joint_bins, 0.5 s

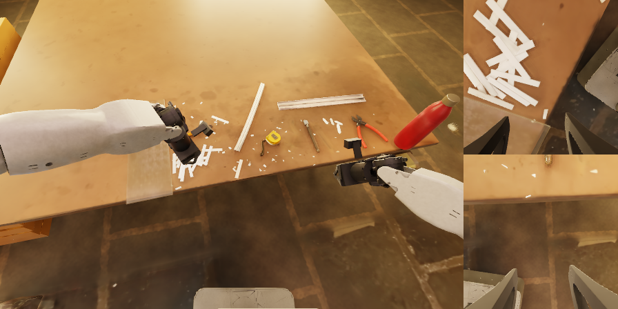R joints -13 -62 43 109 -88 -42 -36, 505 -310 123, 43 8 -90, 17 -98 0, 46. L joints 79 50 -112 -95 69 54 8, 559 206 140, 7 -10 -99, -82 -58 0, 50. Torso joints -177. Base. Head 0 58. Camera 159 63 809, 52 0 -85, 0 -100 0

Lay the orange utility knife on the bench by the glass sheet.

128 128 128 128 128 128 128 127 128 128 128 128 128 128 128 139 128 147 133 127 128 128
